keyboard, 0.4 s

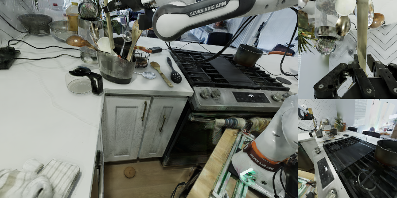R -144 113 679, -82 42 40, -43 3 -90, 22. Camera 451, 10 63 77, 99 -16 0

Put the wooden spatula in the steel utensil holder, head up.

> d5 f50 s2 x22
